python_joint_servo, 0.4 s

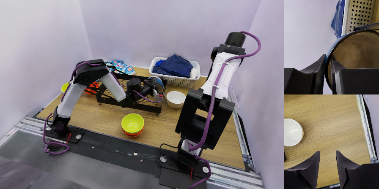R joints -17 66 75 -54 -3 -2, 281 -382 255, 68 -16 -72, -23 -97 -1, 33. L joints -52 127 61 71 -15 88, 407 -90 140, 80 -60 7, 2 -9 -100, 10. Camera -330 -207 652, 74 20 -65, 27 -96 0
right.servo_j([-0.301, 1.152, 1.309, -0.950, -0.045, -0.042])
right.gripper.move(0.033)
left.servo_j([-0.908, 2.220, 1.058, 1.233, -0.267, 1.527])
left.gripper.move(0.010)

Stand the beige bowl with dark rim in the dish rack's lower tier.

right.gripper.move(0.034)
left.servo_j([-0.918, 2.264, 1.023, 1.356, -0.280, 1.531])
left.gripper.move(0.000)
